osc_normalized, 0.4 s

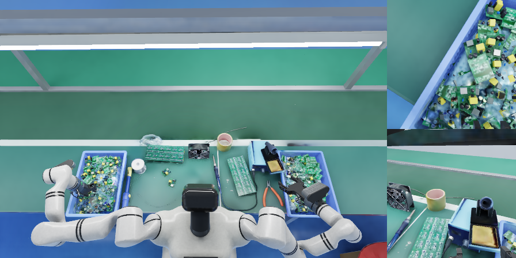R 237 -409 199, 75 33 -57, 41 -91 1, 62. L 204 536 124, 11 1 -99, 53 -85 5, 33. Camera -149 9 1279, 53 2 -85, 1 -100 -1

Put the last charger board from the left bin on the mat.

[0.000, 0.000, 0.000, 0.000, 0.000, 0.000, -1.00, -0.027, 0.064, -0.004, -0.002, 0.001, 0.063, -0.11]
